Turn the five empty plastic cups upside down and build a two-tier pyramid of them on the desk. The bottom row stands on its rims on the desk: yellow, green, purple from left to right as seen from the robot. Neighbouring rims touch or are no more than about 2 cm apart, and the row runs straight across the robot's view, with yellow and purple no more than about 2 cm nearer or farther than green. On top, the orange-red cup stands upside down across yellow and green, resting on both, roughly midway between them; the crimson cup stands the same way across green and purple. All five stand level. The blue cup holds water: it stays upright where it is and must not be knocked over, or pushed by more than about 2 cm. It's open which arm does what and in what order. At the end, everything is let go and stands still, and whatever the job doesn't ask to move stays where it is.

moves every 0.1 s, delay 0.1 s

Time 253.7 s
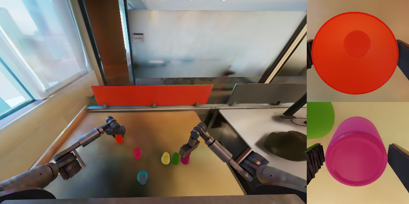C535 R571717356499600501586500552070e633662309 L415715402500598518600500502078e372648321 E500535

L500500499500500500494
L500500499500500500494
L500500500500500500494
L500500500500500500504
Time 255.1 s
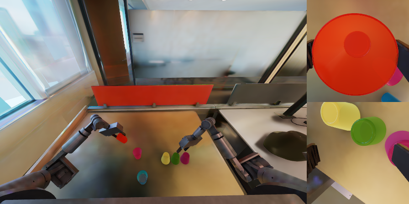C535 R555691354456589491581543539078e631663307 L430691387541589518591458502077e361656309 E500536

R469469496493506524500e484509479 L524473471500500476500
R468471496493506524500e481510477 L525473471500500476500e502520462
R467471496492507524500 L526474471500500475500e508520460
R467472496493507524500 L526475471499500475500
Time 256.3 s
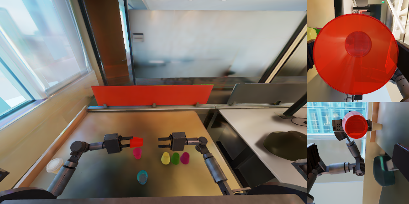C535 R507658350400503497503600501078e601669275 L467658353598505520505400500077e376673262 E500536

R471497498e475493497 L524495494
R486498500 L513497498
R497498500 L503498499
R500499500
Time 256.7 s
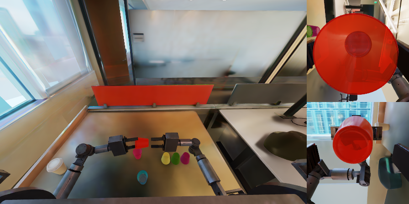C535 R497656349400500498500600500078e592667273 L475656350598500520500400500077e384673258 E500536

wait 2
R493497499500500499500
R487494499500501498500
R480495499500501498500
R475497499500500498500
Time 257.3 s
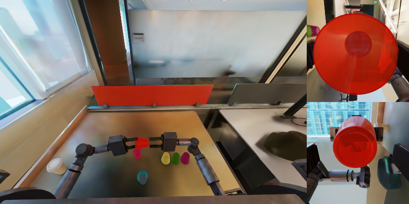C535 R494655349400502499502600500078e591667273 L475656350598500520500400500077e384673258 E500536

R480498499
R487499500
R494500500500500500473
R498499500500500500473
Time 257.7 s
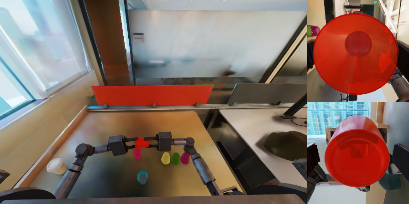C535 R486655349400504499504600500070e587665274 L475656350598499520499400500077e384673258 E500536

R499499500500500500490
R499499500500500500493
R499499500500500500493
R500499500500500500493
L500500500500500501520
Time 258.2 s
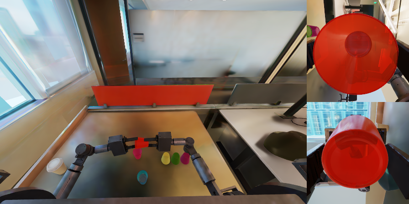C535 R486655349400504499504600500058e587665274 L475656350598499520499400500077e384673258 E500536

L499500500500500501520
R509500500 L492503501500501501507
R519502500501500499490 L485506503
R526506501503498491490 L486512506499501510500
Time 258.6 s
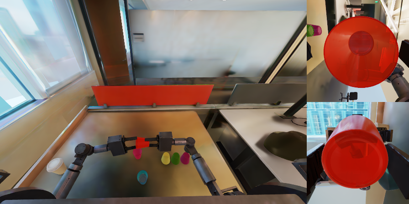C535 R489655349400504499504600500058e588665275 L473657350598501519500400500096e382673259 E500536

R529509502504496484504 L490517508498501518500
R528510504506495480500 L493517508499502521500
R527511505506494478490 L495518508499502523500
R526511505506494477490 L496518509499502523500
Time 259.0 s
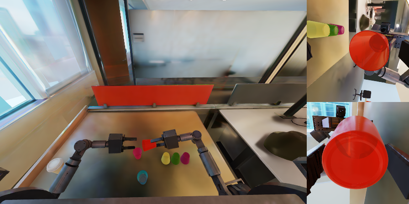C535 R500659349404529493528596508058e597667284 L469665353595527516527404503096e376672268 E500536

R525511505507494478504 L497517510499502523500
R525512505507493478500 L497517510499502523500
R526512505507494477490 L498517509499502523500e515489538
R525512506507494478490 L499518509499502524500e520487538
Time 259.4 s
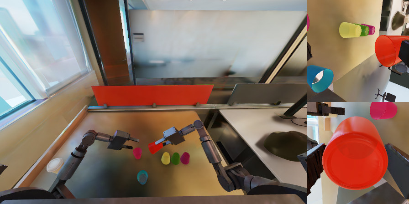C535 R511665350421560488557579521058e602663300 L467674356580559512559419505096e377669284 E500536

R524513505506494478504 L500517510498502523500
R524513505506494477500 L499517510498502523500
R524513505507494478490 L499516509499502523500
R523514505507494478490 L500516509499502523500
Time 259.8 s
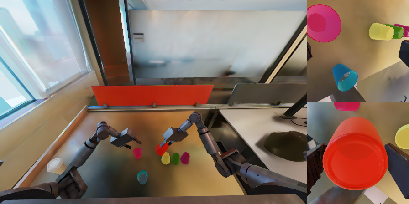C535 R522671352447584489578553534058e603657313 L467683359554584506584446505096e386662300 E500536

R523515505506493477504 L500517509499502523500
R522515505506493478500 L500517508499502523500
R521516505506494478490 L500517508499502523500
R520519504506494480490e491493507 L500517508499502521500
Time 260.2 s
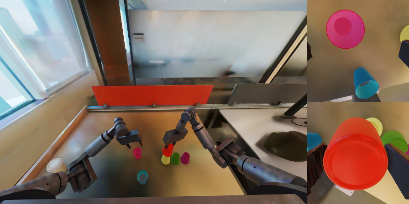C535 R532678354480598495587521546058e601651321 L466691362521598502598479503096e397653312 E500536

R518522503505494482504e494497502 L500517507499501519500
R511522501502497490500 L500518504499501511500
R505520501 L501518503500500503500
R503512500 L500510502
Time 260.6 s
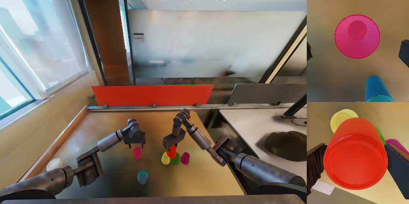C535 R538688356500600500586500552058e599650322 L466699364500600499600500501096e407647317 E500536

R502503500
hold
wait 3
R500502501 L499505498
R501505502501500500500 L499510496
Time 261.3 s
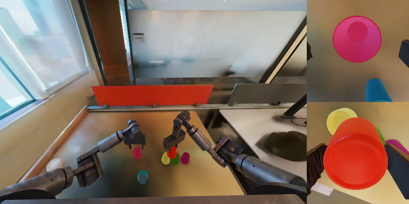C535 R539690356500600500586500552058e601651321 L466701365500600500600500501096e406647316 E500536

R501508501502500500500 L499518497
R500509500 L499524499
R500509500 L498524499
R501508500 L499522499
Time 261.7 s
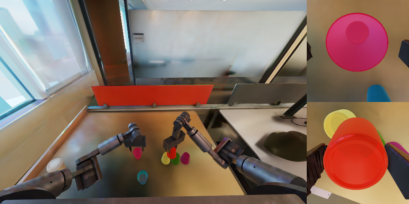C535 R539693356500600501586500552058e602652320 L466709364500600500600500502096e405649314 E500536

R501505500 L499516499
R500504500 L499510500
R500502500501500500515 L500505500500500501474
R500501500501500500515 L500502500500500501474
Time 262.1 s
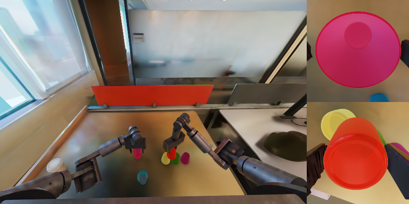C535 R539695356500600502586499552062e602653319 L466715364500600500600500502088e405650313 E500536

R500501500500500500505 L500500500500500500491
L500500500500500500494
L500500500500500500494
L500500500500500500494
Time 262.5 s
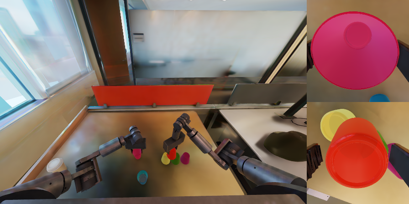C535 R539696356500600502586499552072e602653319 L466716364499600500600501502077e405650313 E500536

L500500500500500500504
R500489500500500500506 L500490499
R499479500500500500506 L499480498500500499500
R495472499498502508500 L500474497500500490500
R491468498496504515500 L500471496500500483500
R490472498495506519500 L499472495500500479500
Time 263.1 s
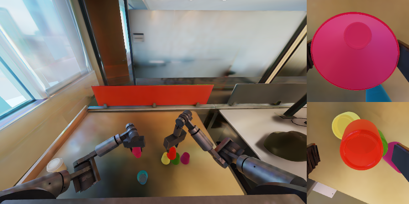C535 R537686356492600500586507550078e602652320 L466707363509600500600491501077e401652312 E500536

R488477498494506522500 L499474494500499477500
R487480497493506523500 L498474493500499477500
R485481497493507523500 L498474493500500477500
R484482497493507523500 L499474493500500476500
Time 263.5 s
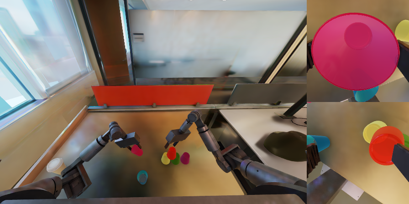C535 R531676354459591492582540540078e606656315 L466695360543590501590457501077e387660304 E500536

R483483496493506523500 L499474493500500476500
R482484496493506523500 L498474492500500477500
R481485496493506523500e493514466 L499474492500499477500e488513469
R481486495493506523500e490513463 L499474493500499477500e493512469
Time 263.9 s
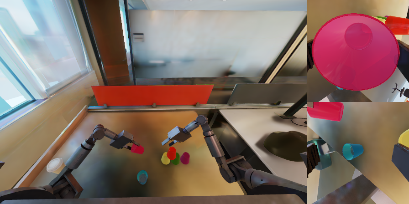C535 R523668353429570489565571527078e608662304 L467683357572569501569428500077e377666293 E500536

R480486494493506524500 L500474492500500476500
R479488495493506523500 L501474492499500476500
R479488495493506523500 L502474491499500477500
R478488495493506523500 L503474492500500477500
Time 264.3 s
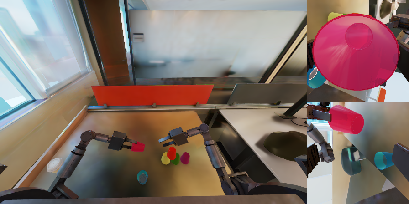C535 R514662352408539491538591514078e603667289 L467671353592538501538408500077e375670281 E500536

R478490495493506523500 L503474492500500476500
R477491496493505521500 L507474492499500479500
R475492496493504519500 L512474492499499482500
R476494497496503512500 L516483495500499490500
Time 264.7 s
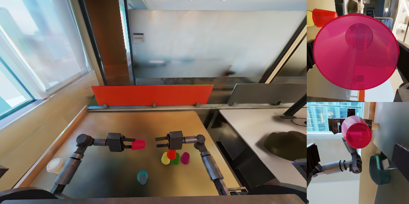C535 R505657350400507497507600502078e595668276 L470659350600506501506400500077e379672272 E500536

R477497498499501504500 L519493497
R487498499 L511496498
R497499499 L503498499
Le505499500
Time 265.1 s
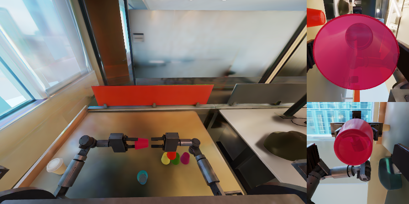C535 R498656349400500498500600500078e590666272 L475656349600501502501400499077e384672270 E500536

hold
hold
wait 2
R493497498500500498500
R486495496500500497500
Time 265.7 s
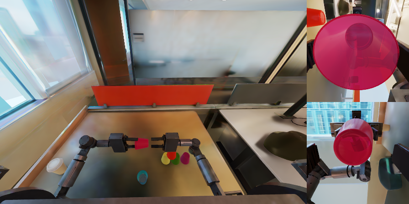C535 R497656349400500498500600500078e589666272 L475656349600501502501400499077e385672270 E500536

R479495496500500497500
R474497498500500497500
R480498499
R487499499
